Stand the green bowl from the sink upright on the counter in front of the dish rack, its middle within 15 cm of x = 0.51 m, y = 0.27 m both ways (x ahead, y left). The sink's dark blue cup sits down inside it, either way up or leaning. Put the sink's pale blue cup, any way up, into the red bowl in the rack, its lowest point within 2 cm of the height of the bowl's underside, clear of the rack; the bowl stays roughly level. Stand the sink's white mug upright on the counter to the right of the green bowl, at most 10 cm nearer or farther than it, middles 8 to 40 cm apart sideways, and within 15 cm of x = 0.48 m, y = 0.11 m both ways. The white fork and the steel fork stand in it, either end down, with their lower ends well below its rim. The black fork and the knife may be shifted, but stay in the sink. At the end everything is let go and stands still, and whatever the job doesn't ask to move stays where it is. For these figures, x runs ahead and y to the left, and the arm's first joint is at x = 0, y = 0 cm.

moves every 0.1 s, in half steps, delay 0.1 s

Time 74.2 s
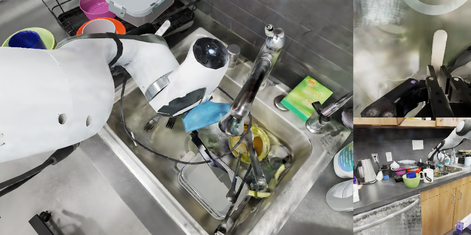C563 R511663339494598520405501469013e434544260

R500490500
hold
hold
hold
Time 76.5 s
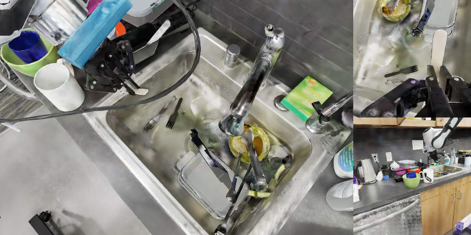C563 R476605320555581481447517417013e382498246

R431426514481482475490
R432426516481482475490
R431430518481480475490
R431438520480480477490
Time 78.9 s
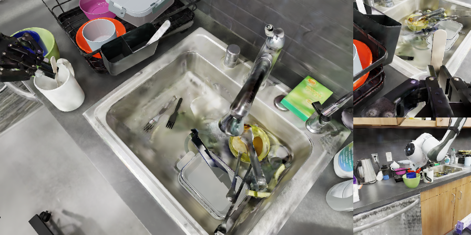C563 R431607333587547484483498402013e371498252

R500510506
R500510506
R500514506
R500510506
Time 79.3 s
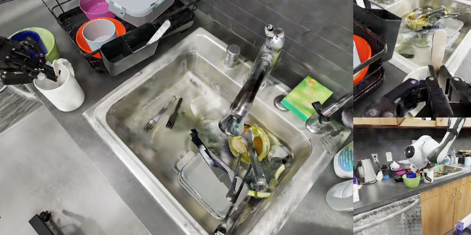C563 R430610333587547484483498402013e372499254

R502504507
R502498507
R503498505
R503498505
R501498504
R501500504
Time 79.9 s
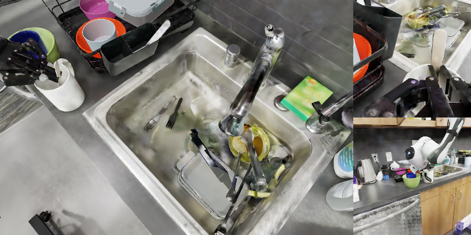C563 R430611333587546484483498401013e373500256

hold
hold
hold
hold
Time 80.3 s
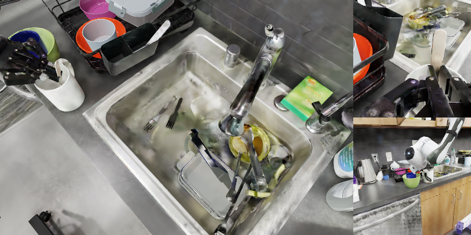C563 R430611334587546484483499402013e373500256

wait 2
R500498500500500500517
R500498500500500500517
R500500500500500500517
R500500500500500500507
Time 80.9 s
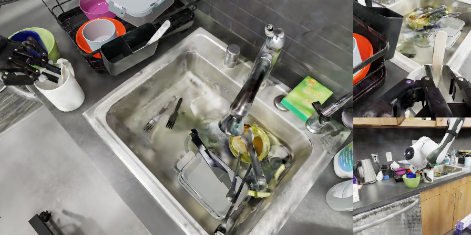C563 R430611334587546484483499401026e373500256

hold
hold
hold
hold
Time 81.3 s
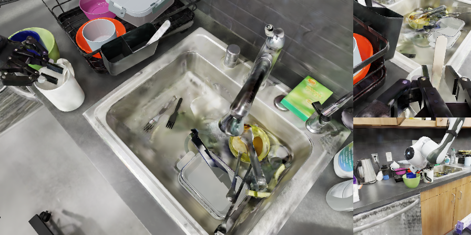C563 R430611334587546484483499401029e373500255

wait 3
R478476503
R456454507
R461438504
R485442495
R533460488
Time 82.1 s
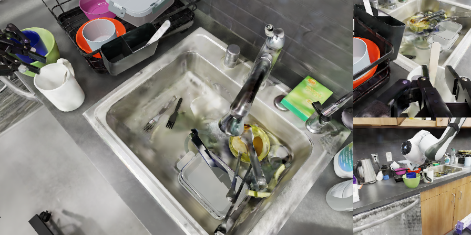C563 R424601335588545485483499401029e369498251

R554466483
R556472482
R558480483
R559486481
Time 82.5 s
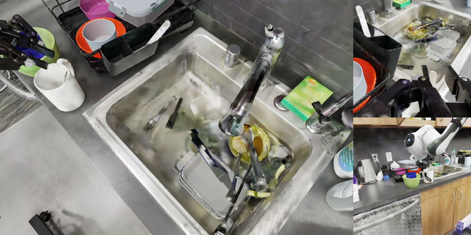C563 R434594332587546484482499402029e367496245

R570490478
R546492487
R542502486
R548508480
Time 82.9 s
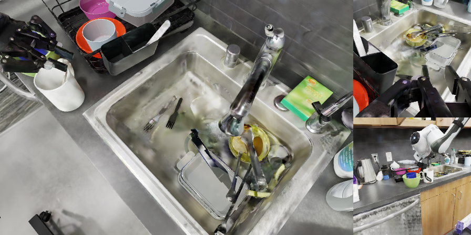C563 R446592329587546484482499402029e367496242

R570512470
R548508482
R540514487
R547522485502502501500
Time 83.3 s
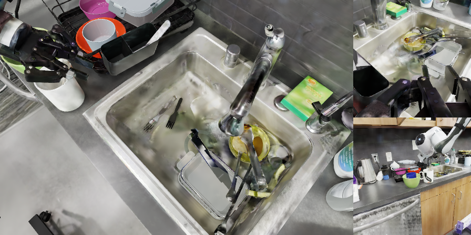C563 R457594324587546484483499402029e369496242

R559528479
R548528488512512508500
R531524495522522511500
R528528498524526516500
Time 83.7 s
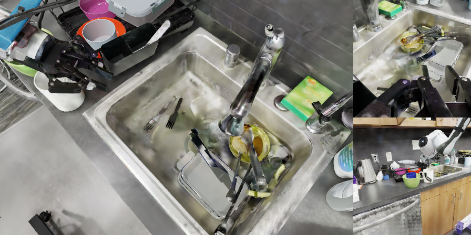C563 R466599320585550481476504403029e374497244

R528534496524526516500
R524534497524526516500
R523532499522526516500
R523536501522526516500
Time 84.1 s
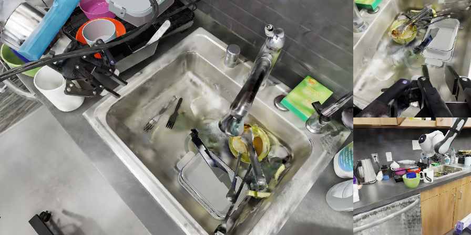C563 R472605319574562475456517412029e379498247

R523540501524528516500
R522542503524526516500
R522540503524526516500
R522542505524526516500
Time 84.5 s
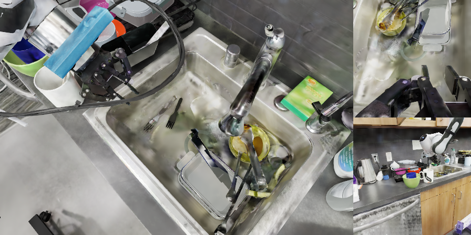C563 R477613319562574474438526426029e386500250

R519542506524526516500
R518544510524526516500
R518544510524526516500
R517546512524526516500
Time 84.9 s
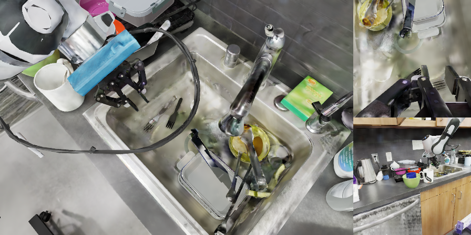C563 R481622319548585477422529445029e393503253

R517548514524526516500
R514550517524526516500
R515550519524526516500
R512548521524526516500
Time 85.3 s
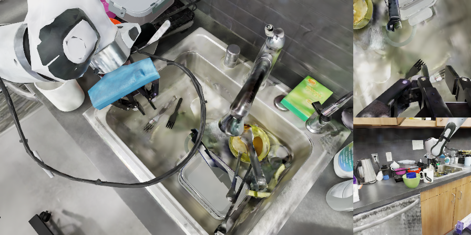C563 R484632321534593484410527467029e400507255

R512548523524526516500
R507550523524526516500
R507552525525526514500
R506552527525528514500
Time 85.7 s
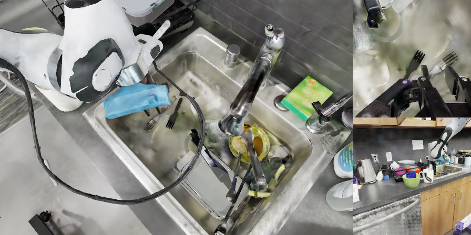C563 R486643325521598495403521490029e408513257

R506550527524526516500
R505550529526526517500
R506548527525526514500
R503530518516514509500
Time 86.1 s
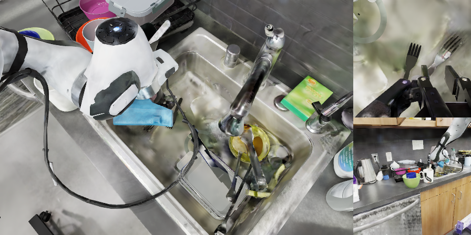C563 R487654330511599509401510513029e416519257

R501522517514512509500
R500518519514516509500
R501528515516516509500
R500522513511510506500
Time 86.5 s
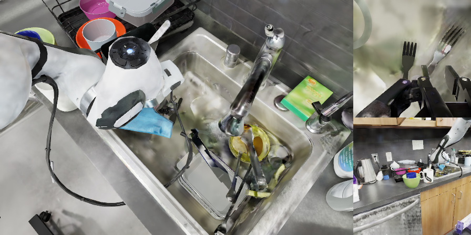C563 R487659333506598518403502524029e421523256

R501510511509508505500
R501506511509508505500
R501512511509508505500
R504516508509508505500
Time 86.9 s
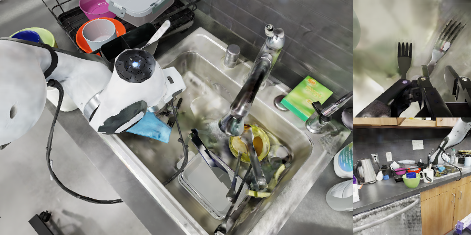C563 R487662334504597523405497530029e425526255

R501512509509508505500
R501510511510508503500
R502508507508506502500
R501504504
